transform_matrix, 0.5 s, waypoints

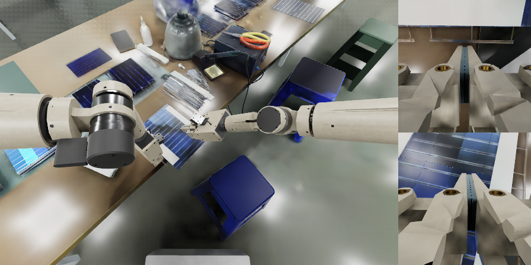R 676 46 20, 33 63 -71, 89 -46 0, 0. L 560 135 15, 0 0 -100, -66 -75 0, 0. Base. Head 0 62. Camera 382 0 542, 47 0 -88, 0 -100 1
right matrix: 0.324 0.888 0.325 0.676 0.626 -0.459 0.630 0.046 0.709 0.000 -0.705 0.020; gripper: 0.000
left matrix: 0.752 -0.659 0.000 0.560 -0.659 -0.752 0.001 0.135 -0.001 0.000 -1.000 0.015; gripper: 0.000
base: 0.000 0.000 0.000
head: 0.001 1.079

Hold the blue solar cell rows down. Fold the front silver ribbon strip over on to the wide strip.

right matrix: 0.325 0.889 0.324 0.677 0.627 -0.459 0.630 0.046 0.708 -0.002 -0.706 0.020
left matrix: 0.752 -0.660 0.000 0.562 -0.660 -0.752 0.000 0.133 0.000 0.000 -1.000 0.015
